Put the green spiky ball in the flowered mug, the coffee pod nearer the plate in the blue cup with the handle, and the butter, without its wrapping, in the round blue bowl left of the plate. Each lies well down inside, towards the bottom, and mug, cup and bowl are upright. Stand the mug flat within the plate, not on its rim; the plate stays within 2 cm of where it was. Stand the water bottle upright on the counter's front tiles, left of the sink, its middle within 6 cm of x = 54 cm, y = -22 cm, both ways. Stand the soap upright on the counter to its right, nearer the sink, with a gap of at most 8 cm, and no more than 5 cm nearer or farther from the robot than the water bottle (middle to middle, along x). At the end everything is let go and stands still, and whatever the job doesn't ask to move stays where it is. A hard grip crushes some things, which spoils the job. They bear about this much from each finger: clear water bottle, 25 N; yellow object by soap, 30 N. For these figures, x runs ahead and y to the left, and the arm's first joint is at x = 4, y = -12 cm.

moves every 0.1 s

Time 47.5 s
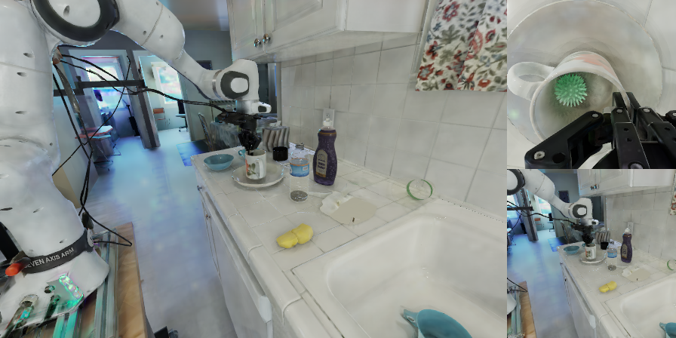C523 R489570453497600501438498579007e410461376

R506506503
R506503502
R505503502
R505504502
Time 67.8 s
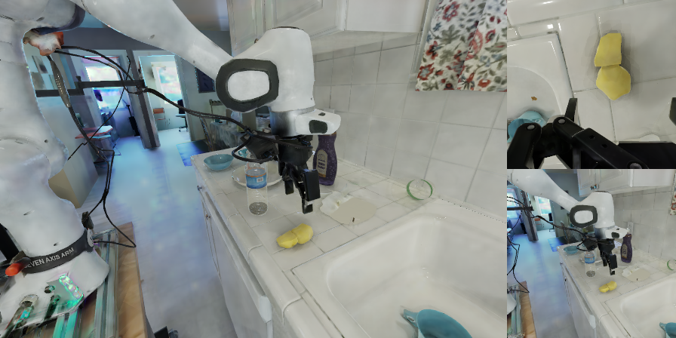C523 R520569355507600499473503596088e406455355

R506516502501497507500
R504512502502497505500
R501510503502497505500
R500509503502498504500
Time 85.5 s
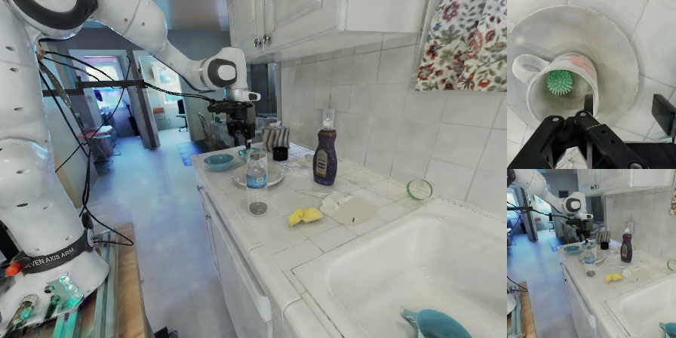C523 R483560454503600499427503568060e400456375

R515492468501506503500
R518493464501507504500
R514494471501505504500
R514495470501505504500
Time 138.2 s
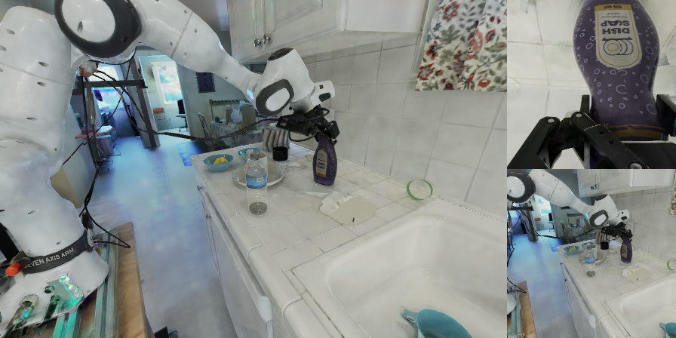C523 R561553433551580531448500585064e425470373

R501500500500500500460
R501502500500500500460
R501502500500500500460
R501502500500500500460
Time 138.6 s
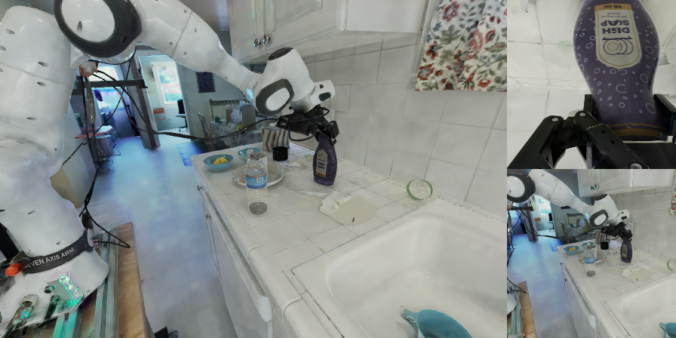C523 R561553433551580531448500585061e424470372

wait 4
R500494500
R500486500
R492475492500498500490
R484464484500497500490
R473453470501494499490
R463443458501492497490
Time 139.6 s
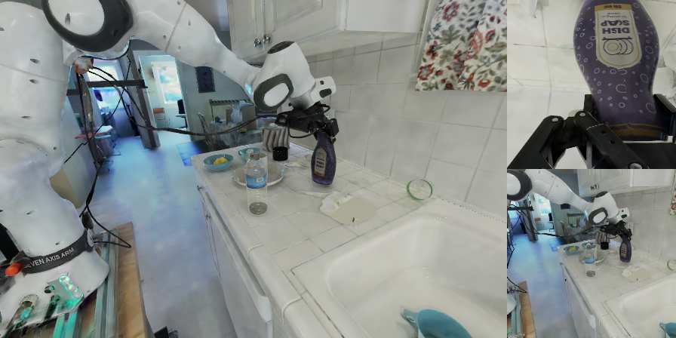C523 R558549429549581532446499584061e421466370

R459444454501491497490
R459449454501491497490
R460456457500491497490
R470467471500493497490
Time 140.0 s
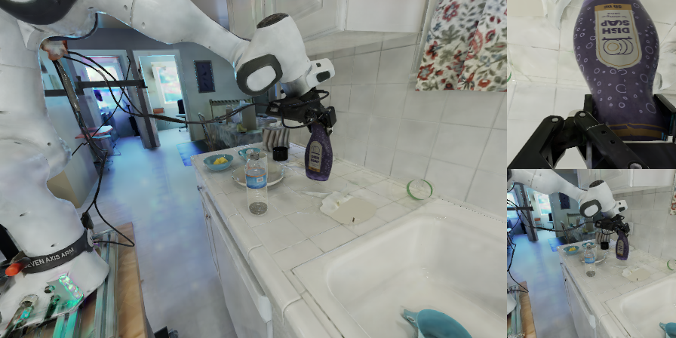C523 R549539415546581537439498579061e411458361

R473471471500493496490
R476473469501492496490
R476472463501491496490
R481473469501493496490
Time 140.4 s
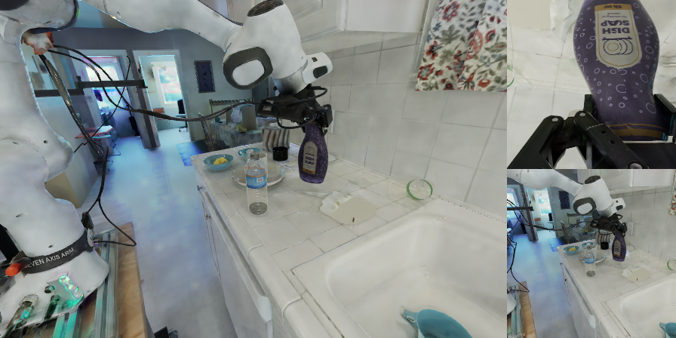C523 R542537406543580541433498574061e404454358

R481473467500493496490
R480475466501493496490
R478476461501492496490
R483477467501494496490
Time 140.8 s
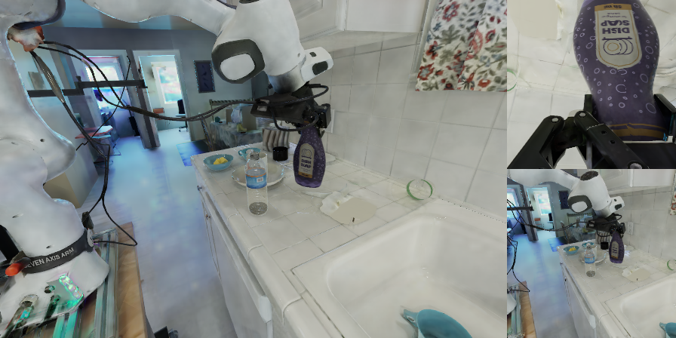C523 R537535396540580545428497569061e398452355

R482480465501494495490
R480483465501493495490
R477486462501492495490
R482485469500494496490
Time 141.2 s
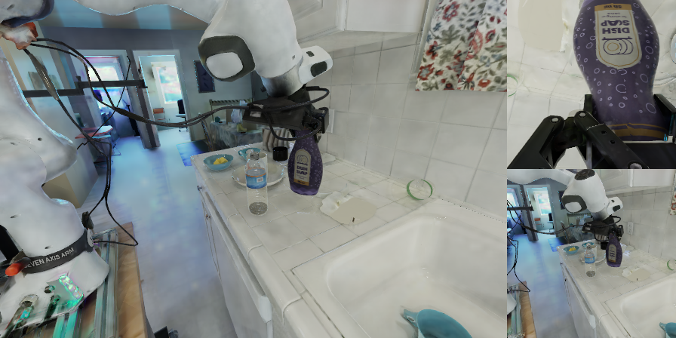C523 R531536386537580548423498564061e394450353

R481488469501494496490
R478491470501494496490
R474495468501493495490
R480492473501495495490
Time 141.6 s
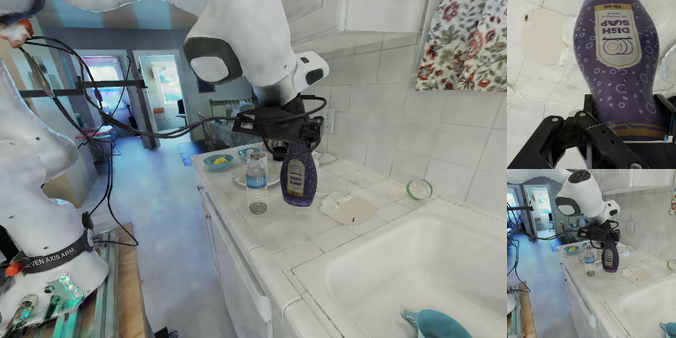C523 R524539377534579551419497558061e390449351

R477495475501495495490
R474497477501495496490
R473499478501495496490
R474502480501496496490
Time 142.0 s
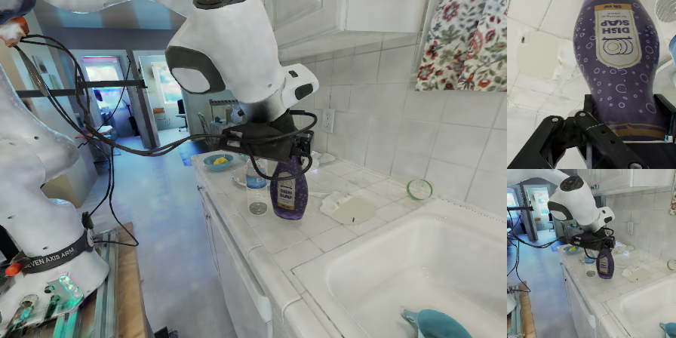C523 R517545370531579553416497554061e387449349

R477501483501497495490
R481500487501497495490
R488494491501498496490
R494493494501499496490
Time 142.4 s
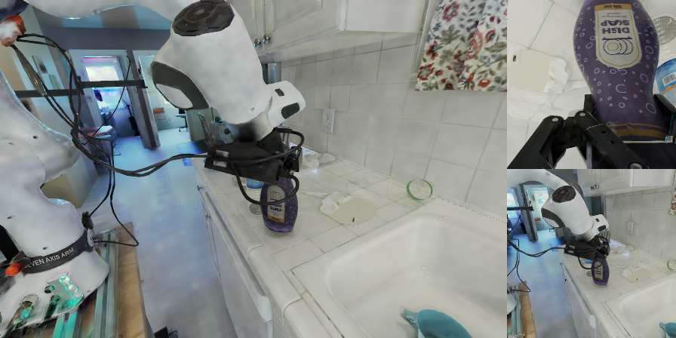C523 R510551367529579554414497551061e385448349

R499492496501500495490
R502492497501500495490
R504492496500501495490
R506492495500501495490
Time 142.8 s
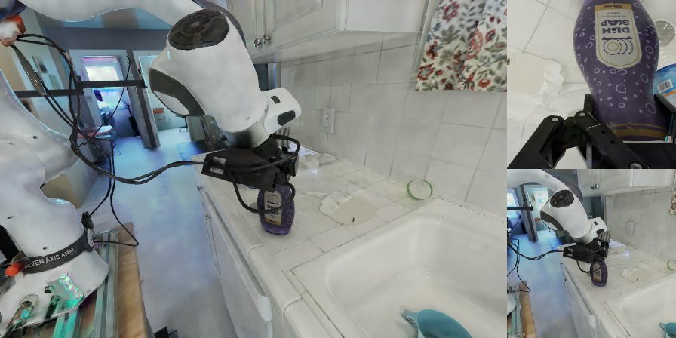C523 R509553367529578555413497550061e385448349

R506495494500501496490
R506498494499501496490
R506500494499501496490
R506500494499501497490
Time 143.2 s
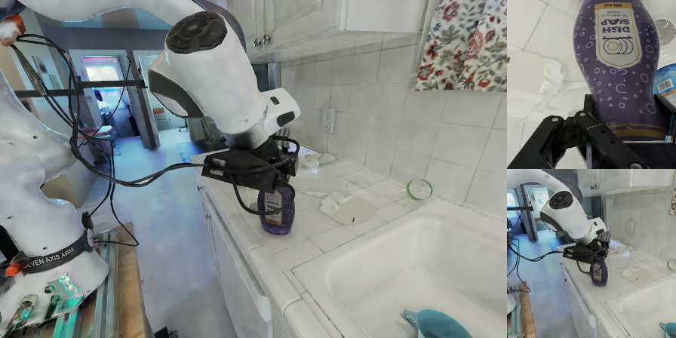C523 R509553367530577556413497550061e385448349

R506500494498501497490
R506500494498501497490
R506500494498501497490
R506500494498501497490
R506500494498501497490
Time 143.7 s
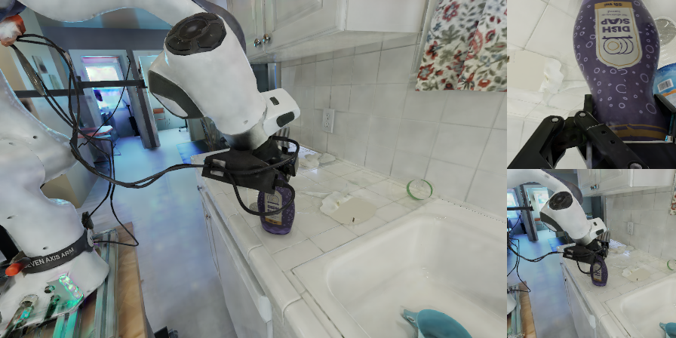C523 R509553367530577556413497550061e385448349

R506500494498501497490
R505500494498502498490
R504500496
R503500497
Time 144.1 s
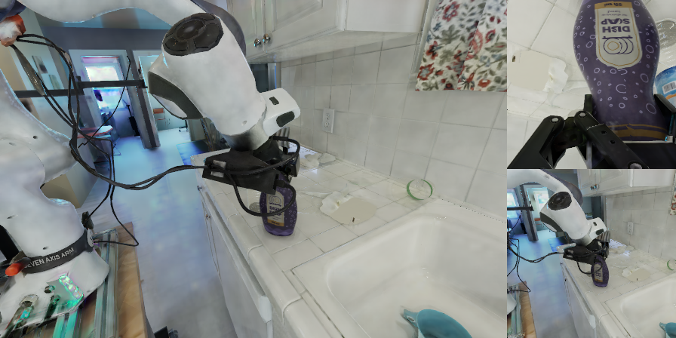C523 R510553366532577555414499551061e385448349

R502500498
R502500498
hold
hold
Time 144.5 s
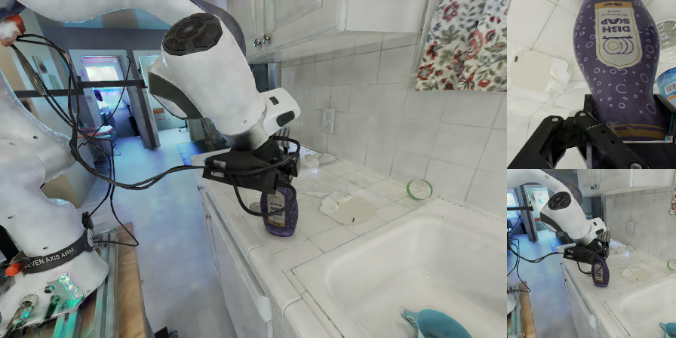C523 R510553366533577555414500551061e385448349

hold
R500500499500500500527
R500499499500500500527
R500499500500500500527
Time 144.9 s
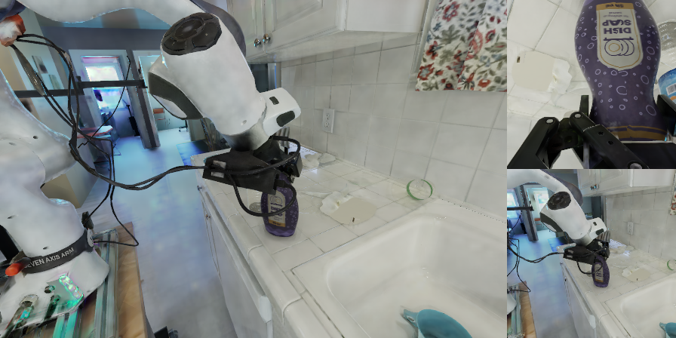C523 R510553365533577554414501552072e385448349

R499499501500499501521
R498499503500499501511
R498499503
R496494499
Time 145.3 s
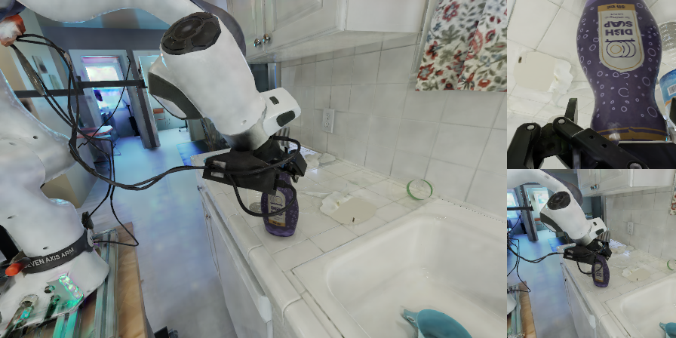C523 R510553365533577554414501552088e385448348

R494488495
R489476487
R484464480
R482455479
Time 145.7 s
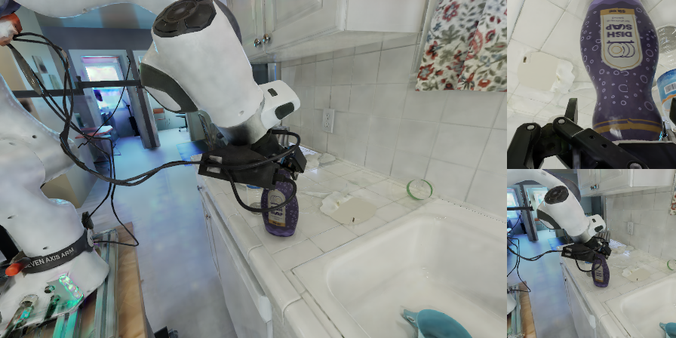C523 R509549361533578553414502551088e382448348

R481450481
R484454487
R487459492
R490470496
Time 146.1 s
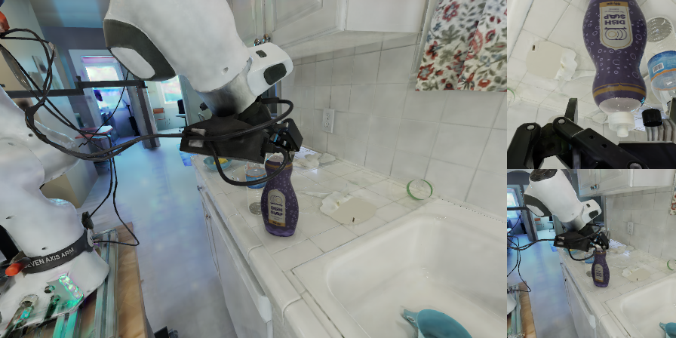C523 R506536357534577553414503551088e374448347

R492478497
R494487498
R495492498502500503500
R495495499
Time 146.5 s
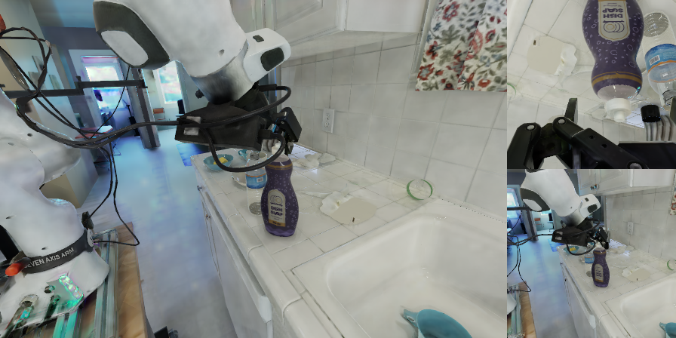C523 R506533357534577554414502551088e372448347

R495496499
R496496499
R496495499
R497496499
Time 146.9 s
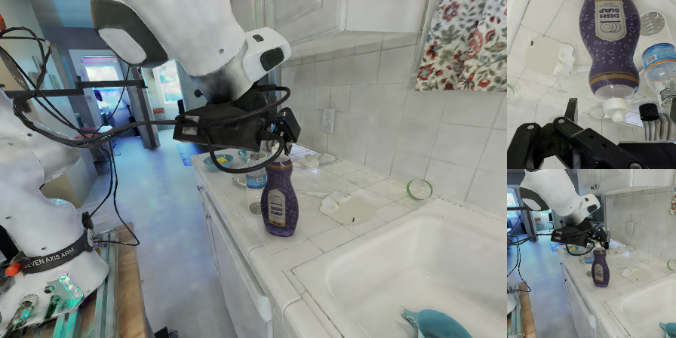C523 R505532356533577555414500551088e372448347

R498497499
hold
hold
hold
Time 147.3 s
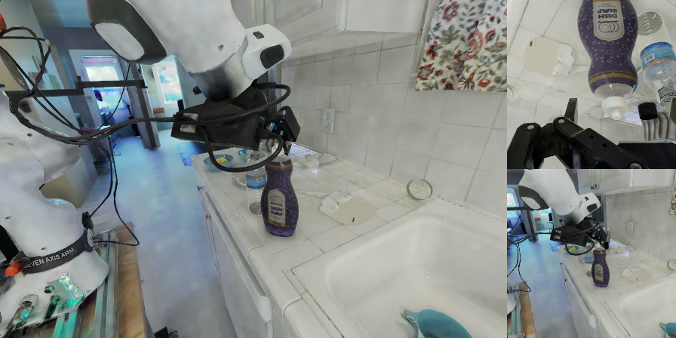C523 R504532356532577555414499551088e372448347

hold
hold
hold
hold
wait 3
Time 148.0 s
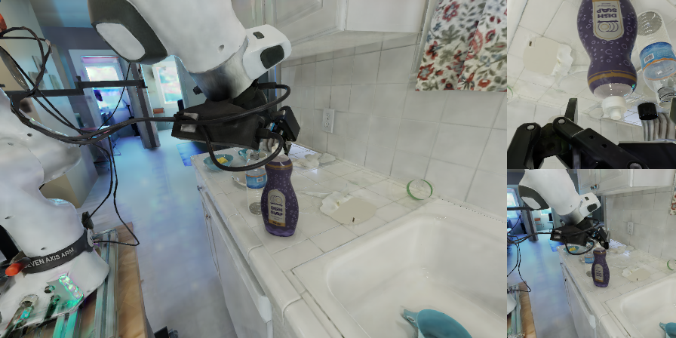C523 R504532356532577555414499551088e372448347

hold
hold
hold
hold
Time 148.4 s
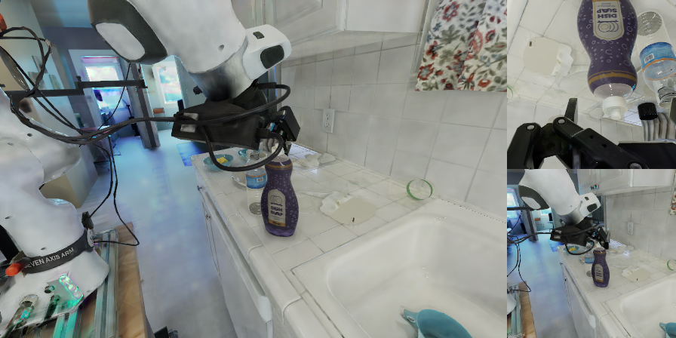C523 R504532356532577555414499551088e372448347

done
